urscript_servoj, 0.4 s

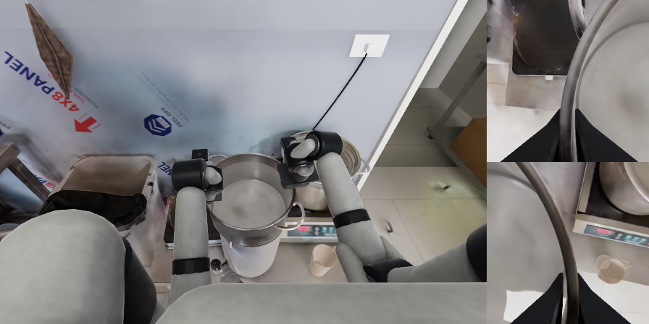R joints -1 -2 -12 -107 18 89 19, 525 -85 466, 33 7 -94, 20 -98 0, 10. L joints 18 -5 -5 -130 -5 87 7, 484 167 463, 46 5 -88, 9 -100 0, 11. Torso joints 700. Base. Camera 65 59 1028, 70 0 -71, 0 -100 0
servoj([-0.0174, -0.0279, -0.2102, -1.8719, 0.3201, 1.5556, 0.3340]) # right
rq_move(226) # right
servoj([0.3085, -0.0899, -0.0810, -2.2628, -0.0861, 1.5118, 0.1235]) # left
rq_move(225) # left
set_torso([0.700])
set_base([0.000, 0.000, 0.0000])

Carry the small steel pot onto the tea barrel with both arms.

servoj([-0.0334, 0.0041, -0.2082, -1.8258, 0.3196, 1.5329, 0.3016]) # right
rq_move(255) # right
servoj([0.3164, -0.1052, -0.0896, -2.2174, -0.0912, 1.4632, 0.1303]) # left
rq_move(255) # left
set_base([0.000, 0.000, -0.0001])
